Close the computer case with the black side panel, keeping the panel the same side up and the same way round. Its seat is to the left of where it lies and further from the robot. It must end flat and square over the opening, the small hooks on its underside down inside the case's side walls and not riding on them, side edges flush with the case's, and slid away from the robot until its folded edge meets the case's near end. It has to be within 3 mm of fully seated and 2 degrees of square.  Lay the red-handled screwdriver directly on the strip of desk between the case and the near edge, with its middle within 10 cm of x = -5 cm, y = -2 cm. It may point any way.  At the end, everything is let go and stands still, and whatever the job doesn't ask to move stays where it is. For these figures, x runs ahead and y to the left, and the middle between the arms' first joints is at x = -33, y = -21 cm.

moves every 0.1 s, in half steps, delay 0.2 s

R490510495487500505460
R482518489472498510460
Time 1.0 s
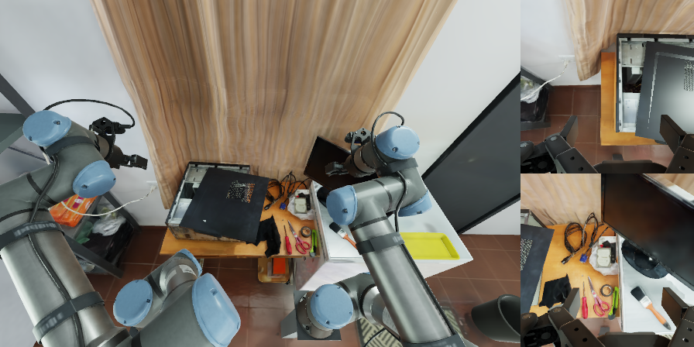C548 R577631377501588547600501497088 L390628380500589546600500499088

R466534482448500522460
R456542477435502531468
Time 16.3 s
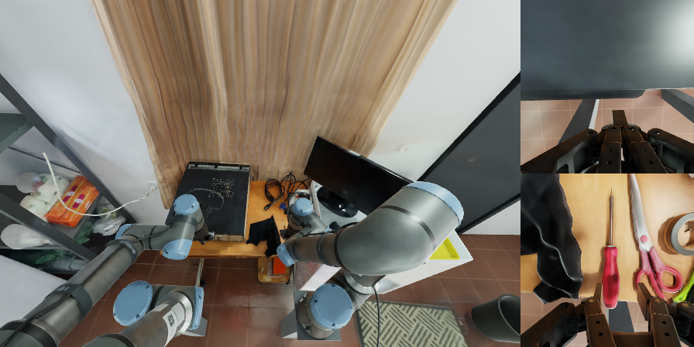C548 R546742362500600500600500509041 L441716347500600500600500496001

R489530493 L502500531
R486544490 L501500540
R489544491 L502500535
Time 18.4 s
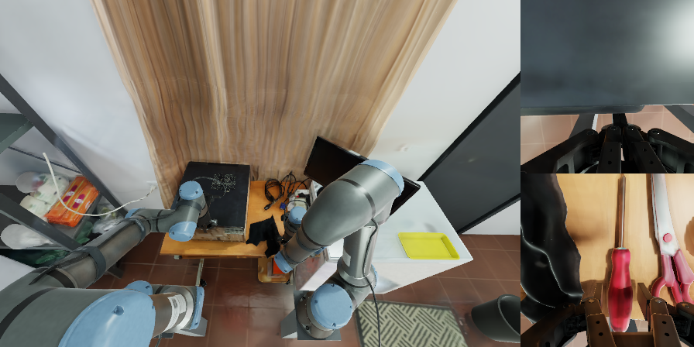C548 R544756360500600500600500509041 L442716361500600499600500496001

R501498502502500499462 L490436465
R499498503502500499472 L482404479
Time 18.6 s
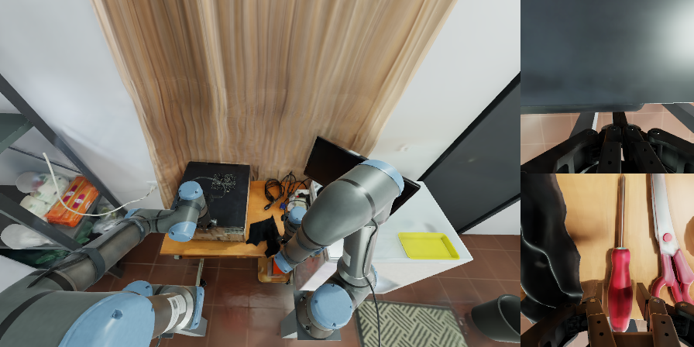C548 R544755360500600499600500509034 L442715360500600500600500496001

R497478499500500500472 L471372495
R494458496500500500472 L466370501
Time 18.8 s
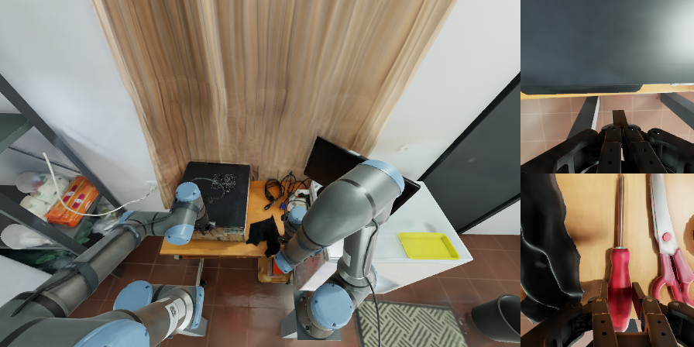C548 R544755360500600500600500509029 L441709357500600500600500496001

R483436493504476499490 L455368511508500499500
R473432488505454496490 L447374518513500500500
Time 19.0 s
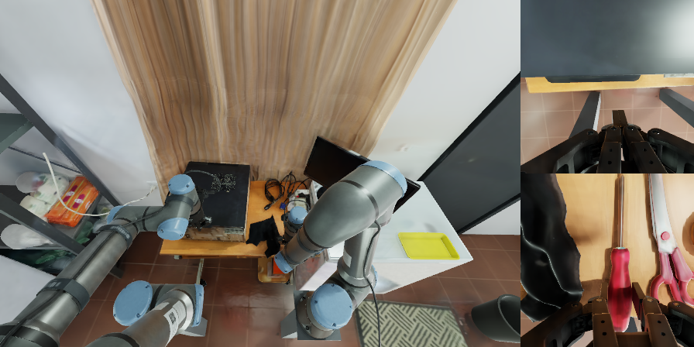C548 R544755360501600500600499508029 L439700356500600500600500496001

R467448484506434494490 L432384530519498500500
R465468485508428493490 L425388539522498501500
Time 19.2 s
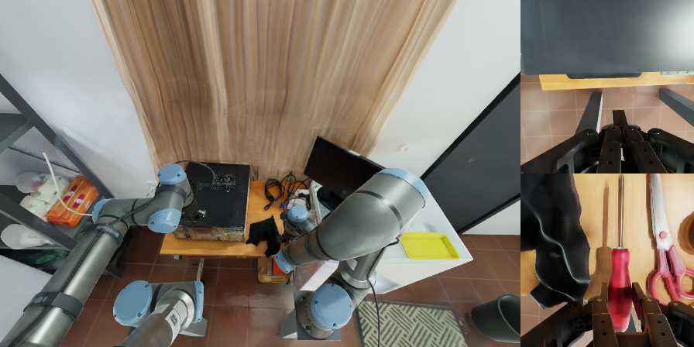C548 R542748359501600501599499517029 L434685357500600502600500496001

R463488485510422492490 L418394543525498500500
R463494485510420492490 L418396543525498500500
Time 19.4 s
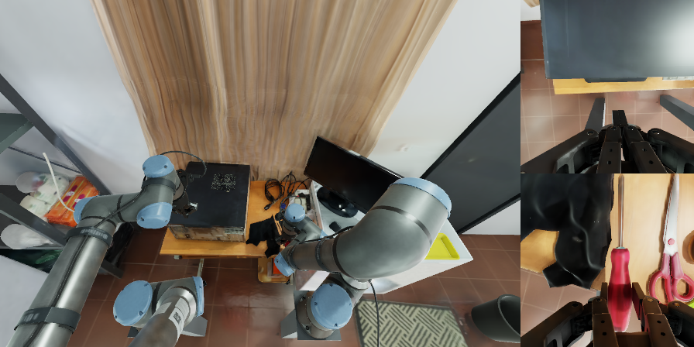C548 R539743358503600503593497537029 L428675360500600508600500496001

R461500486510418492490 L416398544525498500500
R459500485509418490490 L416396546525498500500
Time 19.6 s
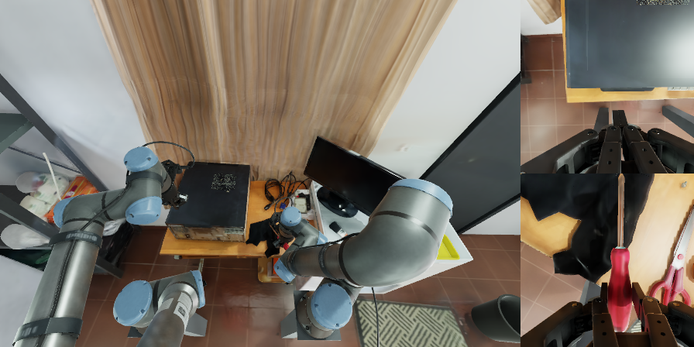C548 R536742356504600507580493559029 L420665364500599516600500497001

R446502485509416490490 L416396546525498500500
R438504486511418490490 L416398546525498500500
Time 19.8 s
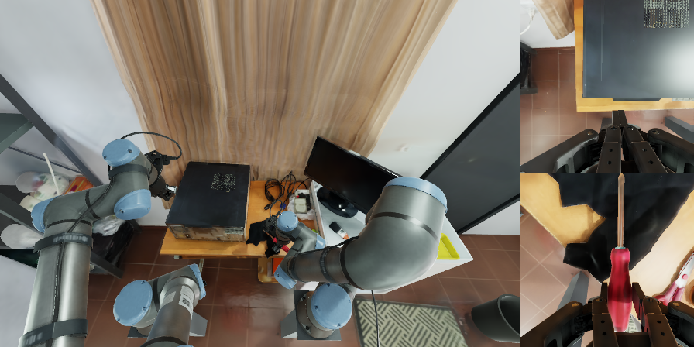C548 R532742355504599511562489578029 L412655368500597524600500498001

R411510487514426491490 L421404542525500500500
R390512487516436492490 L425408539523500500500
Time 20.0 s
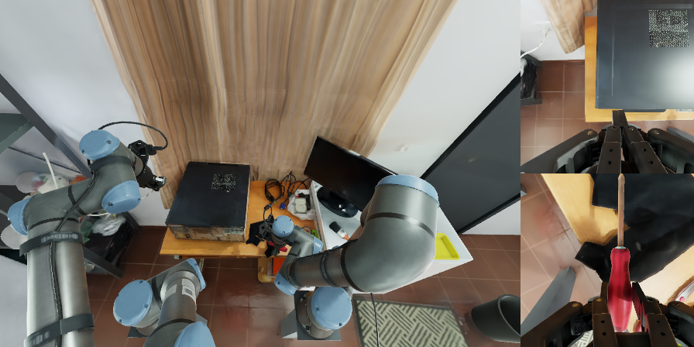C548 R527742353504599515538485591029 L405646372500595532600500498001

R370514492517462494490 L443430530517500500500
R368514497516484499490 L457450523513498500500
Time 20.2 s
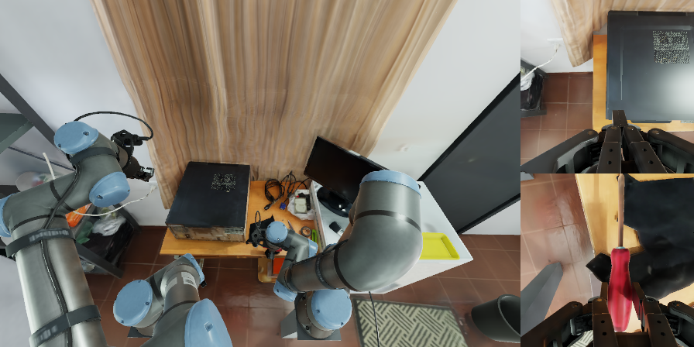C548 R519743352502598520516480597029 L398637376500592540600500498001

R367516500515500499490 L481478511
R370514498513500500490 L491490505
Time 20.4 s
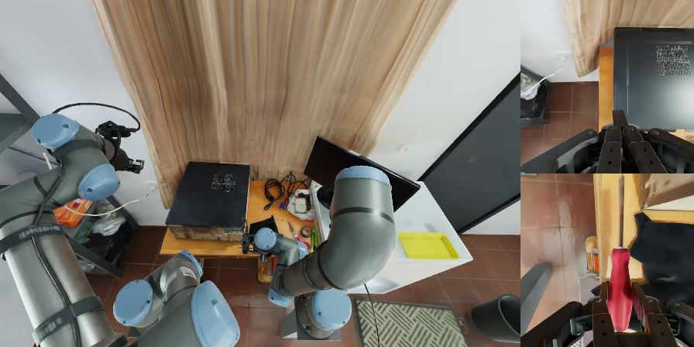C548 R507744351501597526504474597029 L392631379500589545600501499001

R375512501510500499490
R381510505506500500490
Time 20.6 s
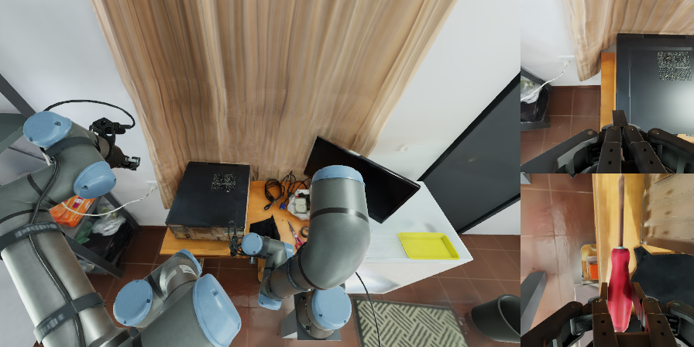C548 R494746351501595530504470595029 L391629380500589547600500499001

R389508509
R393506510
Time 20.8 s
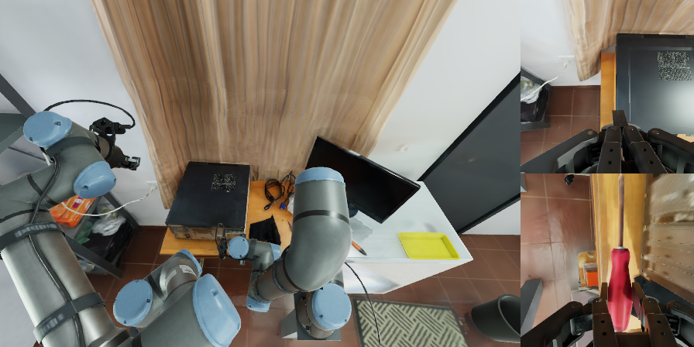C548 R483747351502594533504467594029 L391629380500589547600500499001

R397504508
R400506509
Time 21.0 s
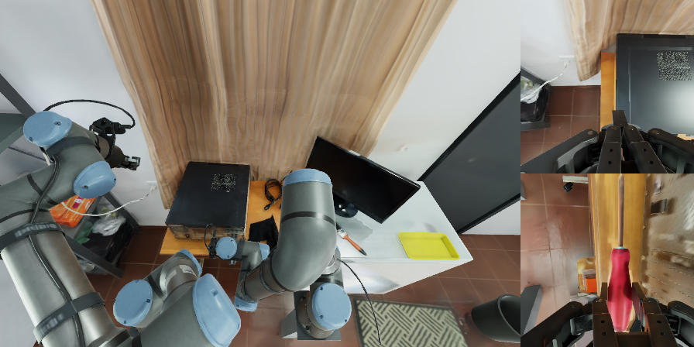C548 R473747352502594533504467594029 L391629380500589546600500499001

R427518515498500501490
R453530518
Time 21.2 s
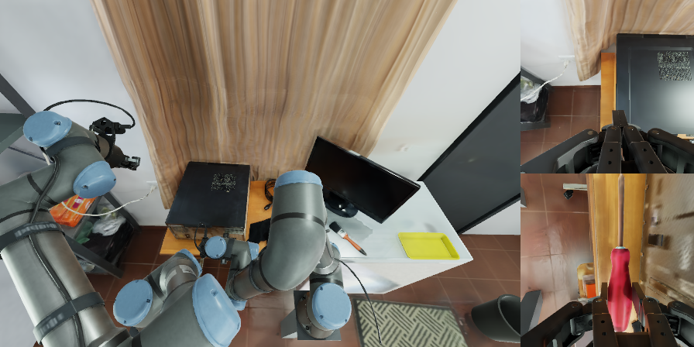C548 R463748353502594533504467594029 L391629380500589546600500499001

R483534519
R492528513
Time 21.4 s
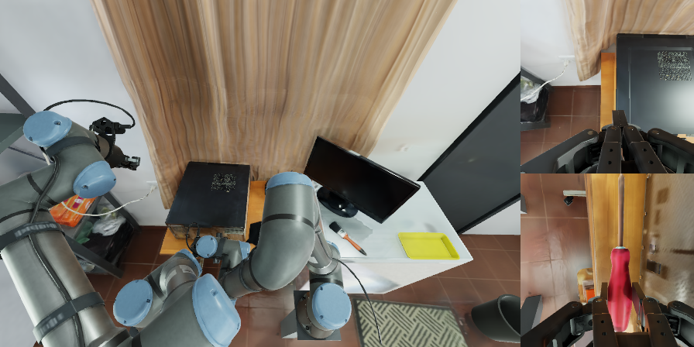C548 R457750354501594533504467594029 L391628380500589546600500499001

R499514509
R499506503
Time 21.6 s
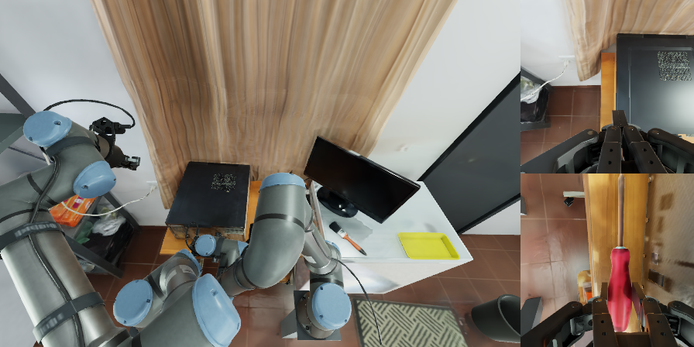C548 R455753356501595532504468595029 L391628380500589546600500499001

hold
hold
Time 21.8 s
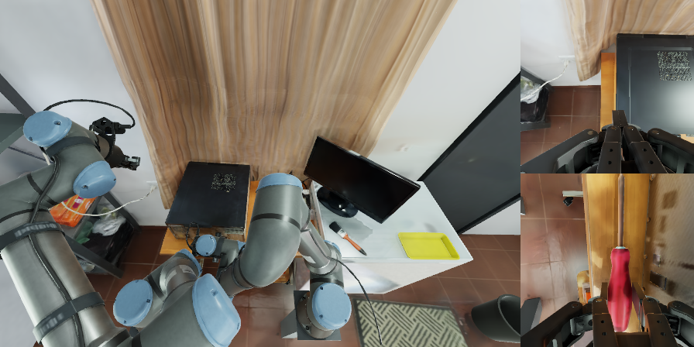C548 R455754356501595532504468595029 L391628380500589546600500499001

hold
R500500500500500500514 L500500500500500500540
R500500500500500500510 L500500500500500500540
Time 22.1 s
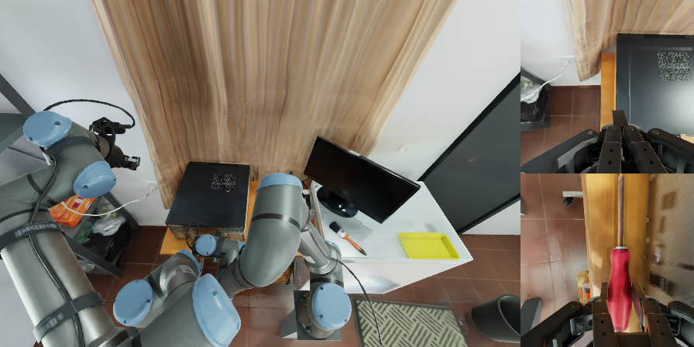C548 R455754356501595532504468595029 L391628380500589546600500499001

R500500500500500500510 L500500500500500500540
R500498500 L500500500500500500540
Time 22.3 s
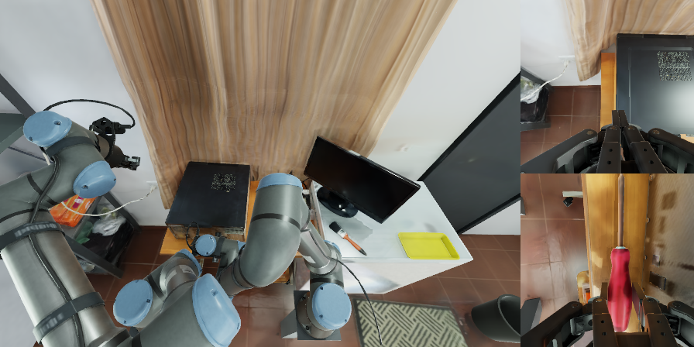C548 R455754356501595532504468595029 L391628380500589546600500499002

R500480494 L500500500500500500540
R500462487 L500500500500500500540
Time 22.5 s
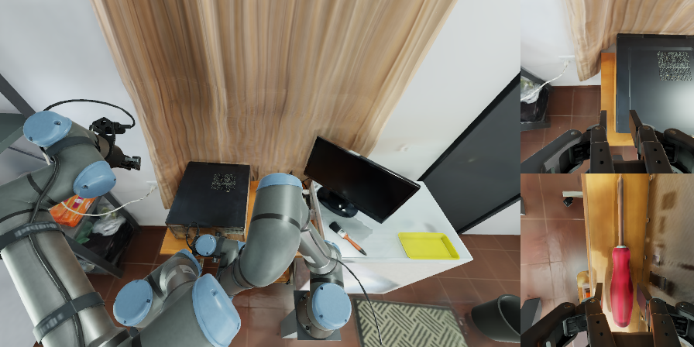C548 R455754356501595532504468595039 L391628380500589546600500499032

R510438480 L500500500500500500537
R521428476 L500500500500500500525
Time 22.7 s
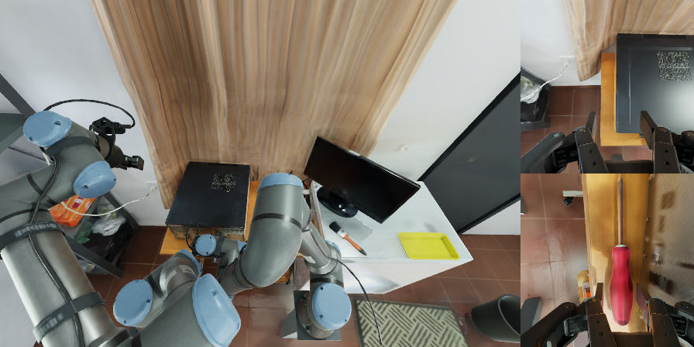C548 R455752356502595532504468595039 L391628380500589546600500499056

R562428472 L500500500500500500513
R595436474498500501500
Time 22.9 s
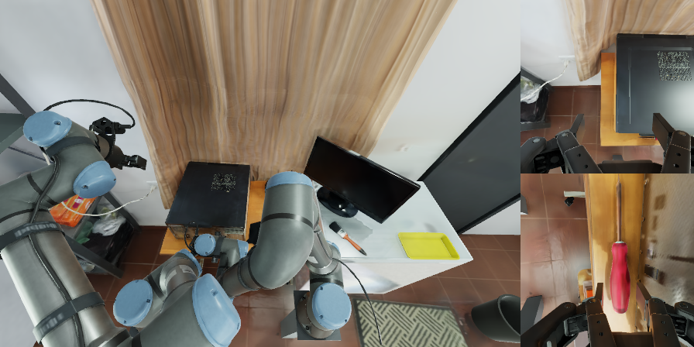C548 R456747354502595532504468595039 L391628380500589546600500499081

R619440478494500500500
R618440480492500501500
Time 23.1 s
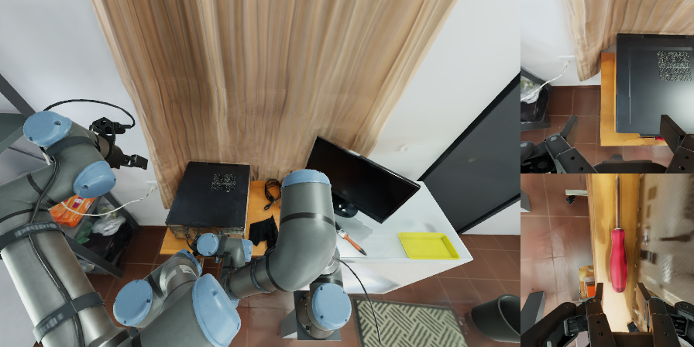C548 R460741352502595532504468595039 L391628380500589546600500499087

R619436484492500501500
R618434487492500501500
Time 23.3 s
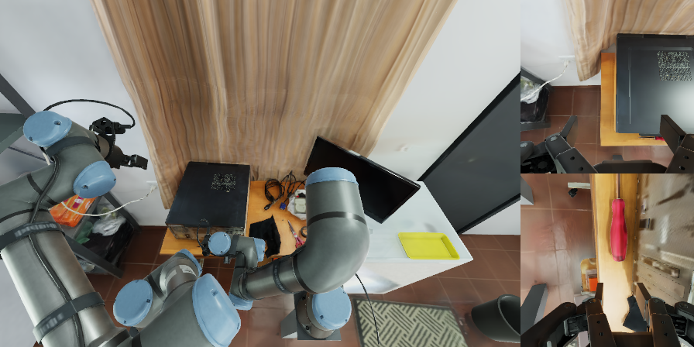C548 R473735349502595530504470595039 L391628380500589546600500499087

R617430489490500501500
R618432491488500502500
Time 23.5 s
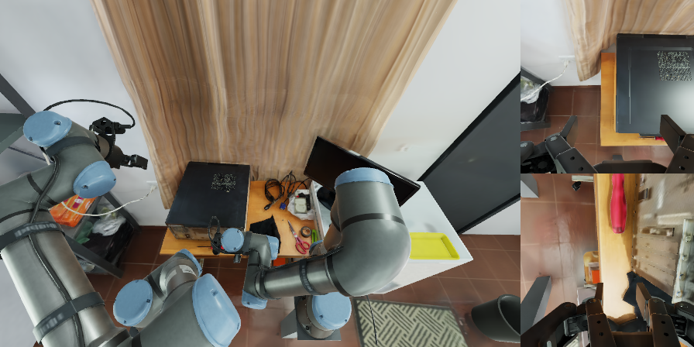C548 R485729348502596528504472596039 L391628380500589546600500499087

R611434491488500502500
R603438492490500501500
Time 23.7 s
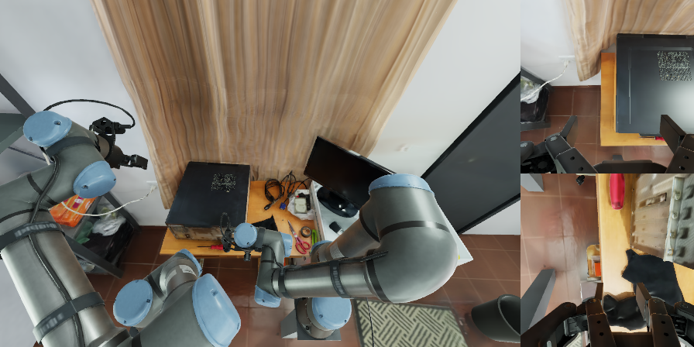C548 R495723347501597524504476597039 L391628380500589546600500499087

R578454492492500501500
R557468495
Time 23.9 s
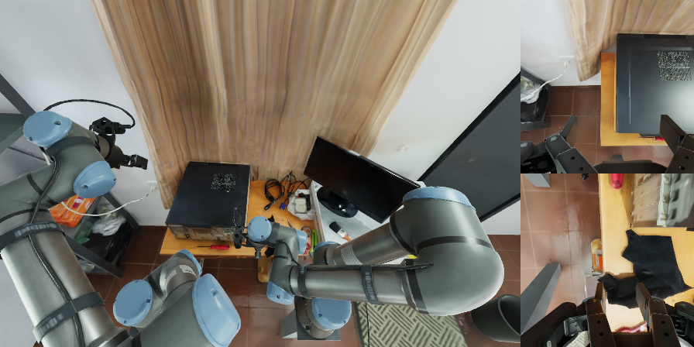C548 R503718346501598521504479598039 L391628380500589546600500499087

R527486499
R511492500
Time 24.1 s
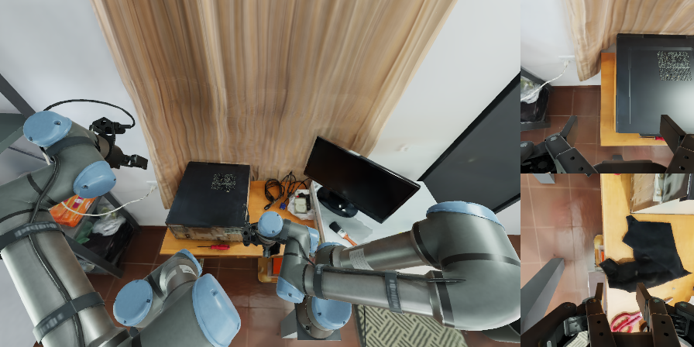C548 R513712345501598518504482598039 L391628380500589546600500499087

hold
hold
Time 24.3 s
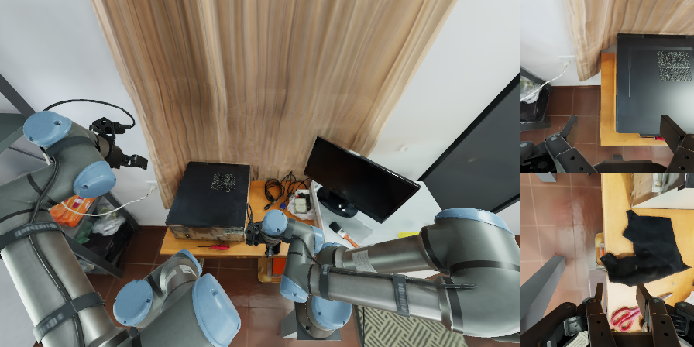C548 R515711345500598518504482598039 L391628380500589546600500499087

hold
hold
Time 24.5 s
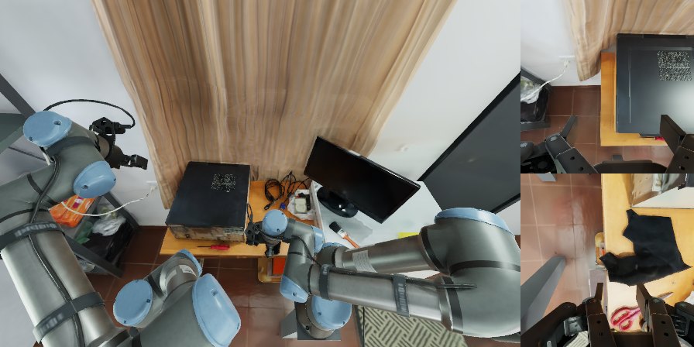C548 R515711345501598518504482598039 L391628380500589546600500499087

hold
hold
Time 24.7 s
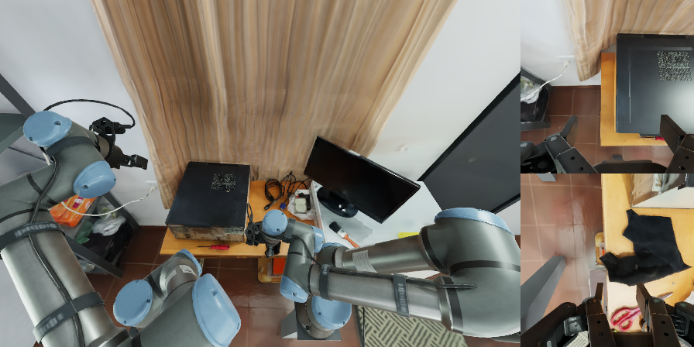C548 R515711345501598518504482598039 L391628380500589546600500499087

hold
hold
